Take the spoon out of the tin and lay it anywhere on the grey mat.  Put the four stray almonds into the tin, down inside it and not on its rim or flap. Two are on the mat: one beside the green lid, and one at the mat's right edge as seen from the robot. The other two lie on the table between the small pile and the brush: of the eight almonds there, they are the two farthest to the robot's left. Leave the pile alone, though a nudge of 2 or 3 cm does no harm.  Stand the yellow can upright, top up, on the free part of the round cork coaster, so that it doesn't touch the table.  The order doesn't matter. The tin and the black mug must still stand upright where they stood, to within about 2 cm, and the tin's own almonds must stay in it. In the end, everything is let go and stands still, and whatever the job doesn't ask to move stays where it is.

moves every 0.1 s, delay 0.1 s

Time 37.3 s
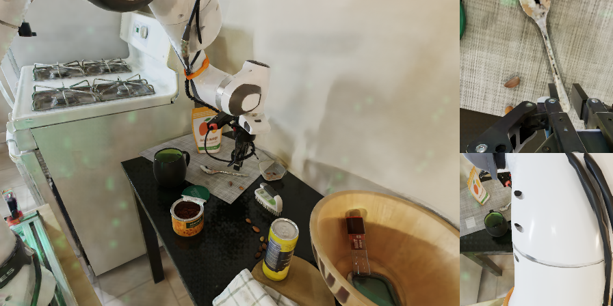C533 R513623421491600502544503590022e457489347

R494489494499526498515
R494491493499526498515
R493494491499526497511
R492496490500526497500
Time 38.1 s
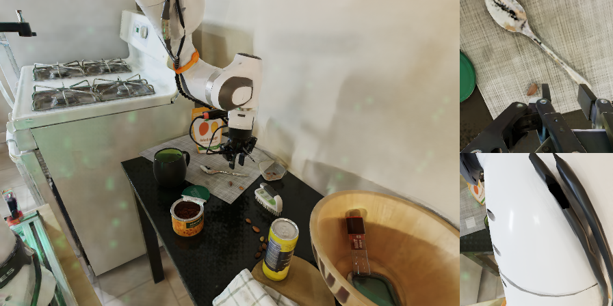C533 R511620415496600500583503555036e449483347

R489504484500526498500
R490505485500526498500
R490512487500519498500
R491517489501512498500
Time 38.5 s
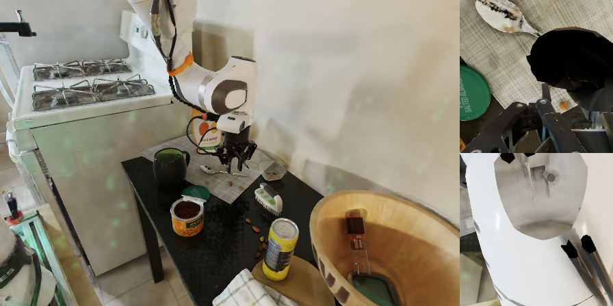C533 R509622410498600499595502533036e447481347

R492517492501506499500
R494518496502503499500
R497518499
R499519502
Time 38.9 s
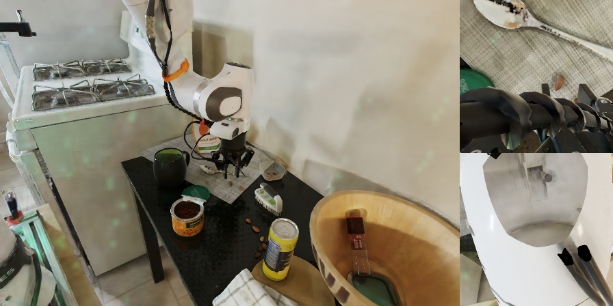C533 R507625408499600499596501528036e446481348

R499519503
R500519504
R500516504
R500515505
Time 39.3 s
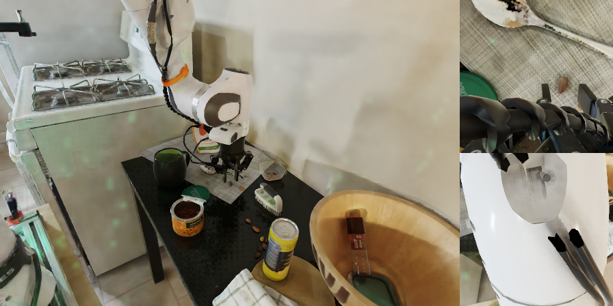C533 R507629407499600499596501528036e447483349

R500515505
R501515505
R501513505
R501511506
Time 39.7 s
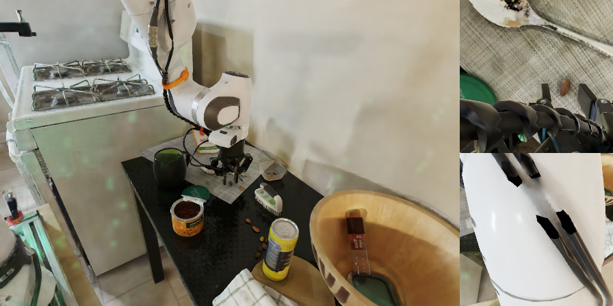C533 R507631407499600499596501528036e448483349

R501509506
R501508506
R501508506
R501508506
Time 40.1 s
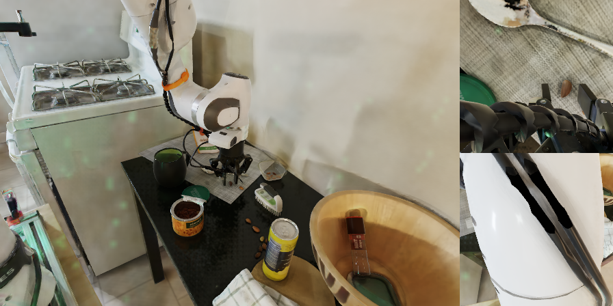C533 R507631407499600499596501528036e448484350

R501507505
R501506504
R502503503
R502501502
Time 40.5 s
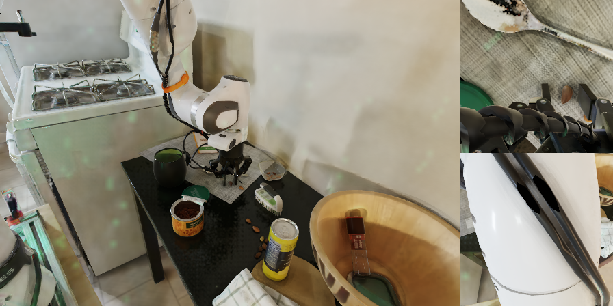C533 R507632408500600500596500527036e448485350

R501501501
hold
hold
hold
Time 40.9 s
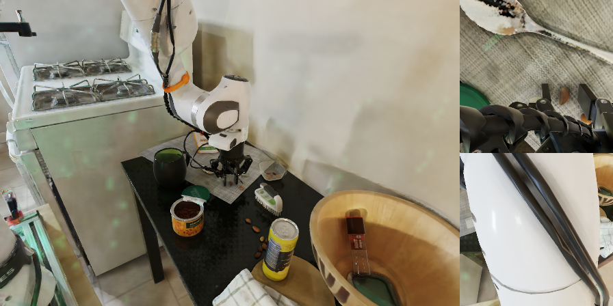C533 R507632408500600500596500527036e448485351

R500499499500500501464
R500497499500500501464
R499497499499500501468
R499498498499500501478
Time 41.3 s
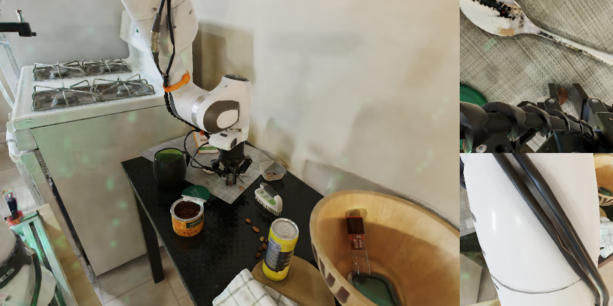C533 R507632409500600501596500528012e448485351

R499498497499500501488
R499498497499500501491
R499498497499500501491
R499498497499500501491
R499498497
R499498497
R499498497
R499498498
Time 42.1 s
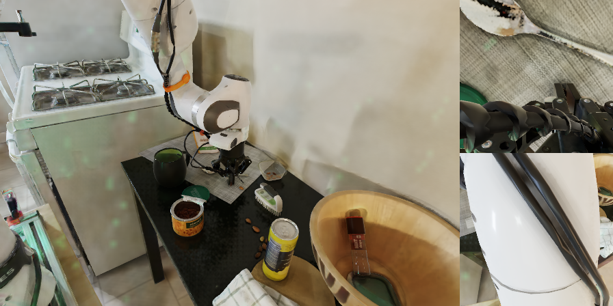C533 R507632409499600501596500528009e448485351

R499498498
R499498499
R499498499
R499498500
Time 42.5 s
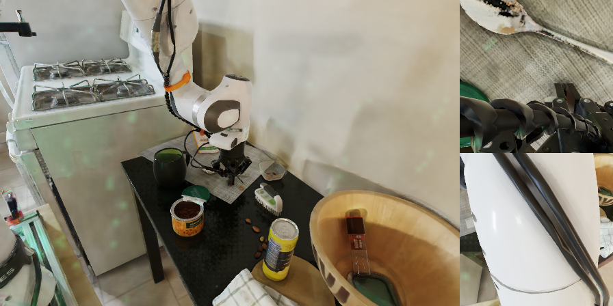C533 R507632408499600500596501527009e448485351

R499498500
R499498500
R499498500
R499498500
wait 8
R498485496500499500491
R496469494500497500491
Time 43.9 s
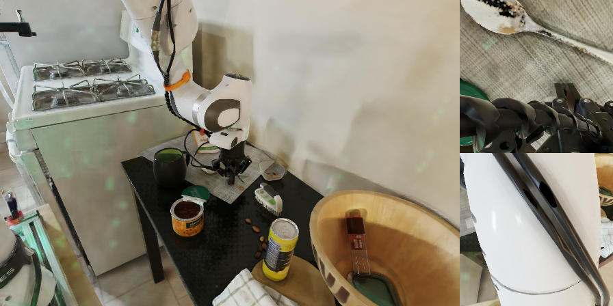C533 R507631408499600500596501528009e447483349

R492450487500494500491
R488436480500492500491
R479438465501490500491
R471444453501489499491
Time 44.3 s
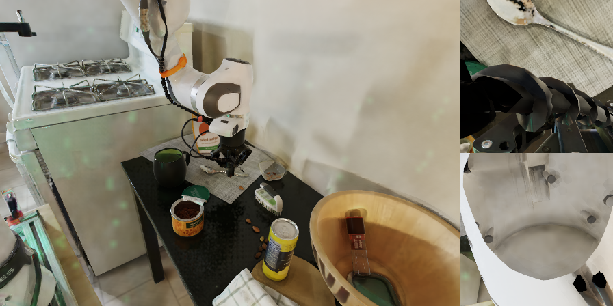C533 R506617405499600500594501535009e442476343

R467464447501490499491
R465480447500491500491
R466490450501493500491
R470496454501493499491
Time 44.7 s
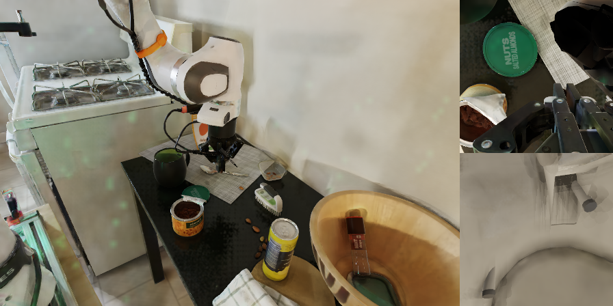C533 R496608390497600498590503543009e432466331

R473498457502494498491
R475498459503494497491
R484498472503496497491
R485498472503495497491
